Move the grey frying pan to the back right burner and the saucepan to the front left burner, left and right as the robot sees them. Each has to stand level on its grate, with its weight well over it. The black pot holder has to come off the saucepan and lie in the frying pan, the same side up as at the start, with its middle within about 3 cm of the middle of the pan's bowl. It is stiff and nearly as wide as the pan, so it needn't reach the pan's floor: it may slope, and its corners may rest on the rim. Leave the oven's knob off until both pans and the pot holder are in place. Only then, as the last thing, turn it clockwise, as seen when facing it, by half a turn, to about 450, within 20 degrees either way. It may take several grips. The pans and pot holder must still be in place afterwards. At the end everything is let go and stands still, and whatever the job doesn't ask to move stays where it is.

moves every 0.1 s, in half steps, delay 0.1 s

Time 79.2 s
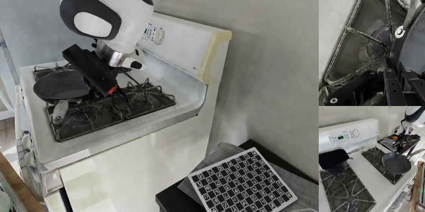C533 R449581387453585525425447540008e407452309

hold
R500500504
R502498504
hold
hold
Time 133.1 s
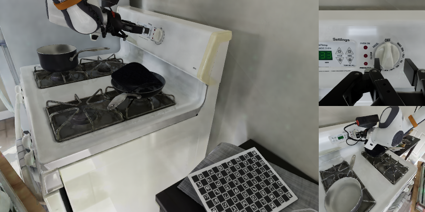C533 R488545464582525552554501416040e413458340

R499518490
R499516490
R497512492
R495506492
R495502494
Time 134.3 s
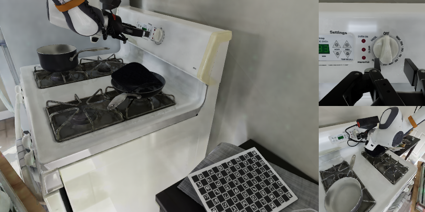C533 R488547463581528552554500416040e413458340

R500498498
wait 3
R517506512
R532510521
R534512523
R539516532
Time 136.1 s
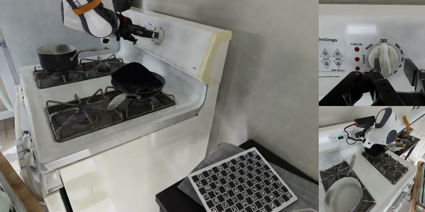C533 R498549466581527552554500416040e418462345

R513512527
R510512525
R510512523
R508512521502498500460
R508512521502498500460
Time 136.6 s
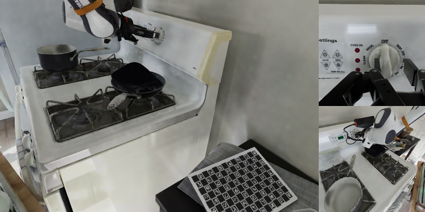C533 R498549467581527552554500416038e419462346

R508510519500500500462
R507508513500500500471
R507504507500500500480
R506504503500502500484
R506504503500502500484
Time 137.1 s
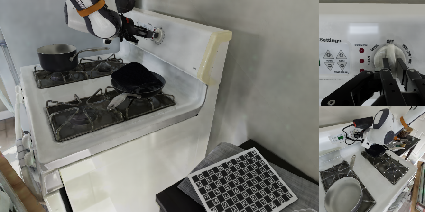C533 R498550469580527553555500416016e420463347

R506504503500502500484
R506504503
R506504503
R508504503
R506504503
R506504503521508514490
R506504503541516528490
R508504503573526547490
R508504503596534563490
R508504503611538574490
R508504503620542577490
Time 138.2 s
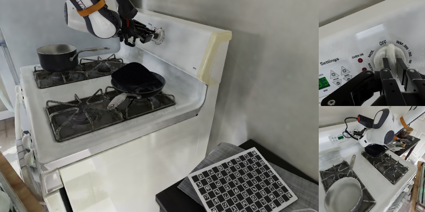C533 R498550469580528553535550421016e420463347

R508504503622542579490
R508504503624544581490
R508504503624544581490
R508504503624544579490
R508504503624544579490
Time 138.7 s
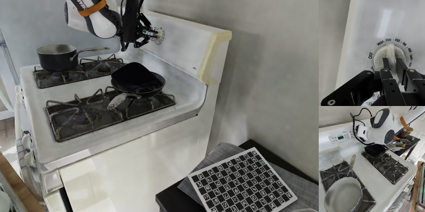C533 R498551469580529553478596481016e421463346

R508504501624544579490
R508504501624546579490
R508504501624546577490
R508504501624546577490
R508504501624546577490
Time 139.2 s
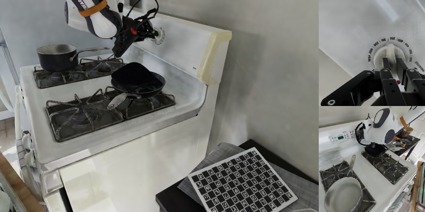C533 R498551469579529554440555558016e423463345

R508504501600538563490
R508504501579530547490
R508504501547520526490
R508504501525512512490
R508504501510508503490
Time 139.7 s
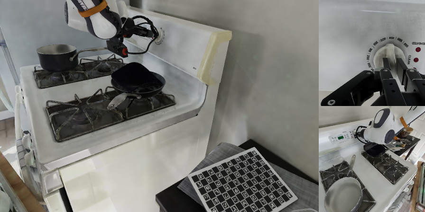C533 R498551470579529554444501583016e423463345

R508504501504506498490
R508504501502504496520
R508504501500504496520
R508504501500504496520
R506502501499504494513
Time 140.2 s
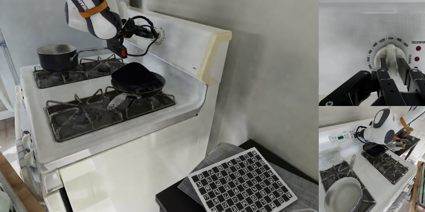C533 R499551469580529553445498583031e424463345

hold
R496496502
R496494500
R498494498
R500496496
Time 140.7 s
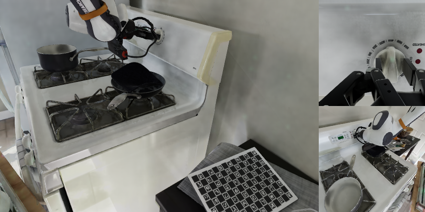C533 R499551470581527552446499584036e425464346

R502496496
R500496496
R500496496
R498496496
R498496498
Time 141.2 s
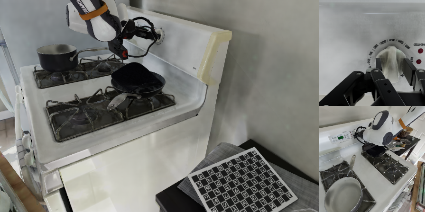C533 R499551470581527552446500584036e425464346

R498496498
R498498496
R498498496
hold
hold
R498502496
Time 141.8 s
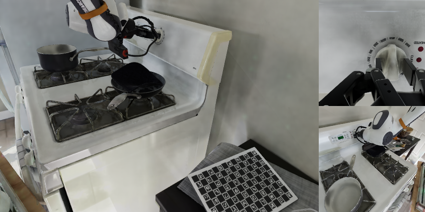C533 R499551470581527552446500584036e424464345

R498504496
R498504496
R498502496
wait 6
R485496491
R468492481
R446470465500500502523
R427450455502500502523
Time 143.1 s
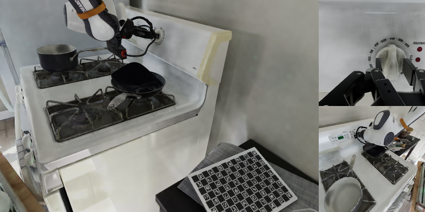C533 R497551468581527552445501584038e421462343

R421424447502500502522
R418406443502500500513
R441426453
R465452467
R484482479
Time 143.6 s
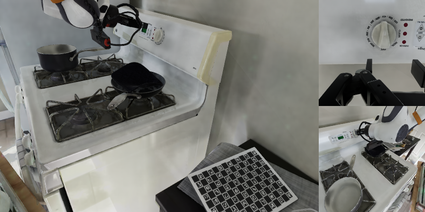C533 R484537461580526553445498584060e411456334

R495502490
R500508500
R500506502
R500504504
R501502506
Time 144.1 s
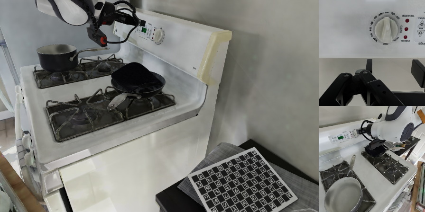C533 R484537459581526553446499584060e408455332

R501502506
R501502506
R501502506
R501502506
R503502506
R503502506
R505500506
R503500506
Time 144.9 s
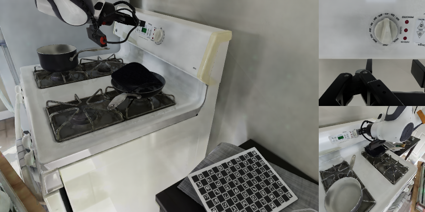C533 R484537459581527553446499584060e408455332

R502498504
hold
hold
hold
hold
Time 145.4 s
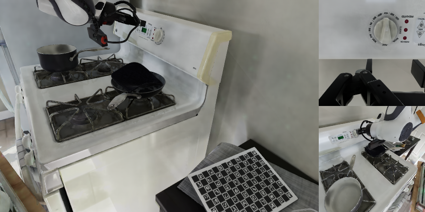C533 R484537460581527553445499584060e409455332

hold
hold
hold
hold
hold
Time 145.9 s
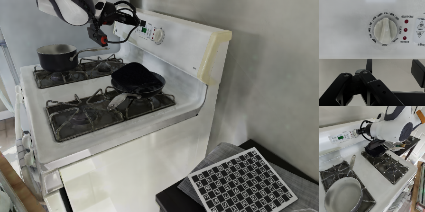C533 R484537460581527553445499584060e409455332

hold
hold
hold
hold
hold
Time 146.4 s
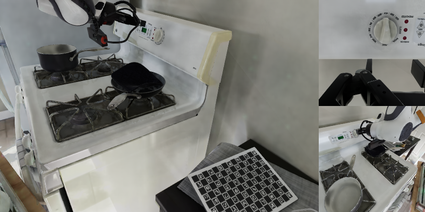C533 R484537460581527553445499584060e409455332

done
